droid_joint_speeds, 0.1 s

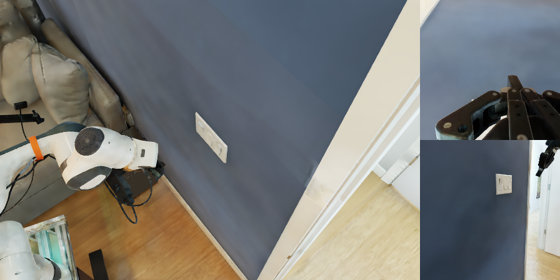R joints 6 -31 4 -134 6 131 -10, 496 99 438, 44 12 -89, -29 96 -2, 0. Camera 449 -453 1515, 18 47 -87, 94 -35 0

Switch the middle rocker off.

[0.19, 0.26, -0.26, 0.16, 0.31, 0.38, -0.56, 1.00]
